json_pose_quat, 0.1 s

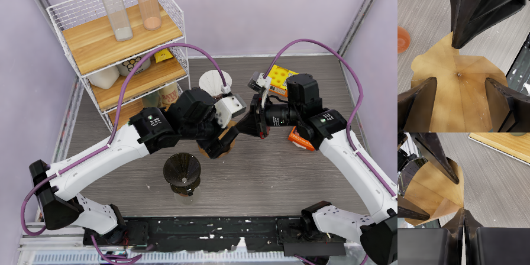R 225 -74 278, 22 91 -35, 88 -34 -33, 2. L 197 -29 271, 35 -67 -65, -88 -47 1, 60. Camera -179 6 958, 50 3 -87, -1 -100 -4
{"right": {"position": [0.225, -0.074, 0.278], "rotation": [0.427, -0.726, -0.384, -0.379], "gripper": 0.002}, "left": {"position": [0.197, -0.029, 0.271], "rotation": [0.218, 0.781, -0.466, 0.354], "gripper": 0.060}}

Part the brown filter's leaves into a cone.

{"right": {"position": [0.234, -0.075, 0.286], "rotation": [0.410, -0.729, -0.375, -0.399], "gripper": 0.000}, "left": {"position": [0.199, -0.024, 0.272], "rotation": [0.205, 0.791, -0.454, 0.355]}}
